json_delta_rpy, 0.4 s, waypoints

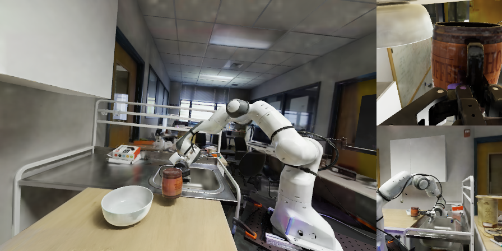R 481 202 89, -41 91 2, -91 -41 9, 14. Camera 90 731 383, 54 -84 -5, -83 -54 9

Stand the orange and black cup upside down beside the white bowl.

{"arm": {"position": {"x": 0.3, "y": 3.1, "z": -34.7}, "rotation": {"roll": 1.4, "pitch": -5.1, "yaw": 0.2}, "grip": 0.00}}
